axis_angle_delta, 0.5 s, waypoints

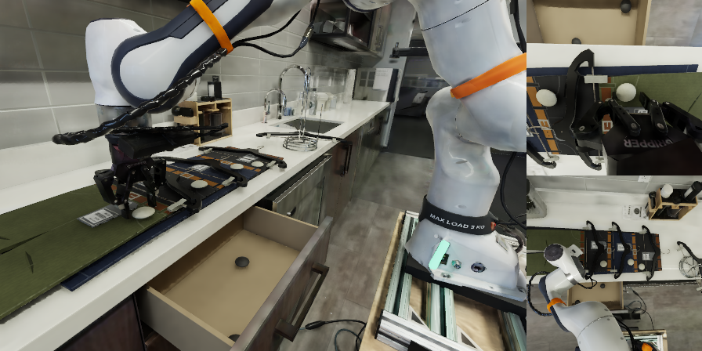R 557 392 246, 1 1 -100, -5 100 1, 57. Camera 80 649 523, 50 -78 -37, -83 -55 3

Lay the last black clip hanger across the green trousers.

position: -0.3 -1.4 5.8; rotation: -0.65 0.48 -0.59 0.7; gripper: 5.7
